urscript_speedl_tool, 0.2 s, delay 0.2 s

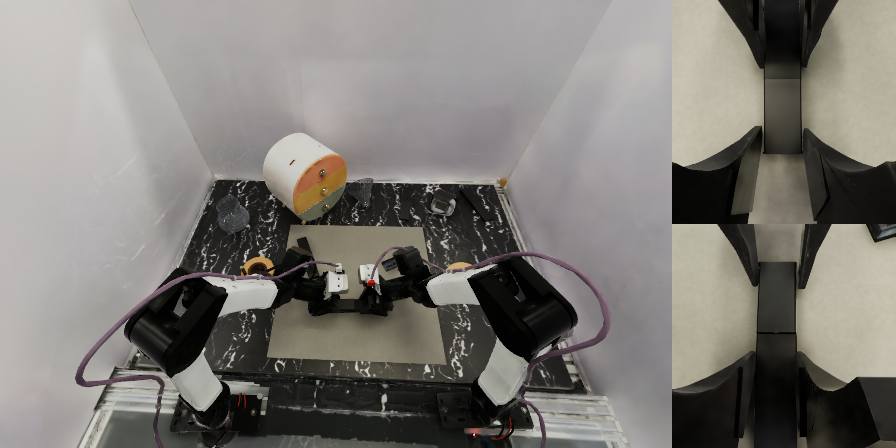R 51 793 339, -88 47 -2, -2 0 100, 34. L -20 784 338, 82 57 2, 2 2 -100, 34. Camera 817, -2 78 62, 100 3 0

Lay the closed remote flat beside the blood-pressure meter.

speedl(in_tool([0.000, 0.000, 0.000, 0.00, 0.00, 0.00]), a=5) # right
rq_move(205) # right
speedl(in_tool([0.002, -0.001, 0.001, -0.01, 0.00, 0.01]), a=5) # left
rq_move(194) # left
